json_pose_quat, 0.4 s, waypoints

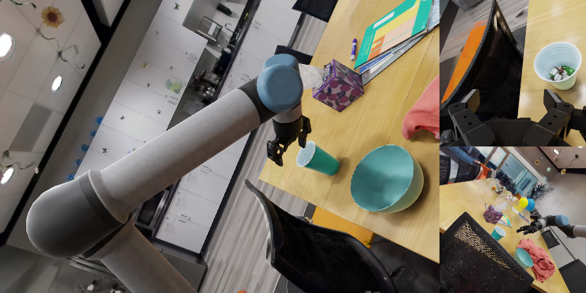R 559 8 212, -7 76 -65, 78 -36 -51, 85. Camera 74 -546 568, 57 79 -21, 23 -40 -89
{"arm": {"position": [0.559, 0.008, 0.212], "rotation": [0.391, -0.812, -0.407, -0.151], "gripper": 0.085}}

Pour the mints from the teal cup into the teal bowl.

{"arm": {"position": [0.595, 0.002, 0.159], "rotation": [0.409, -0.720, -0.492, -0.269]}}
